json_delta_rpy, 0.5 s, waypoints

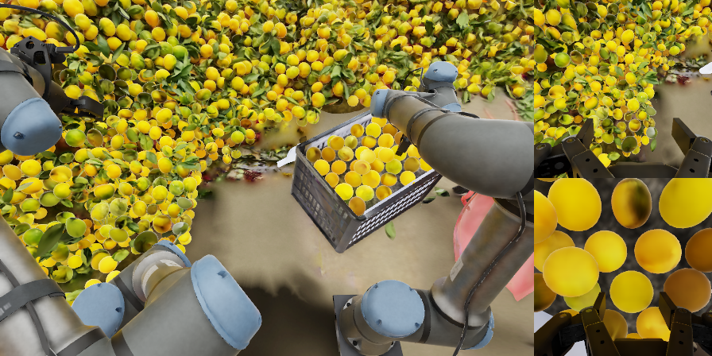R 550 -526 293, -1 0 -100, 88 -48 -1, 63. L 378 377 601, 47 -2 -88, 0 -100 2, 87. Camera -154 -26 1125, 57 -3 -82, -2 -100 2

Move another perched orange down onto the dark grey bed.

{"right": {"position": {"x": -9.6, "y": 20.2, "z": 55.0}, "rotation": {"roll": 0.0, "pitch": -0.3, "yaw": 0.4}}}
